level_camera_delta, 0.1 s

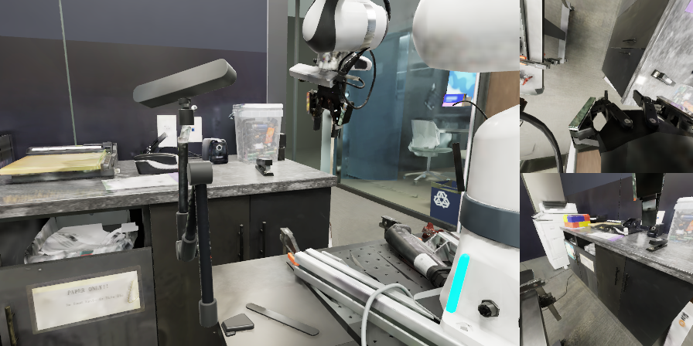R 181 69 918, -4 96 27, -63 -24 74, 62. Camera 246, 0 20 98, 100 0 0

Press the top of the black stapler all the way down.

R462483570506474502501
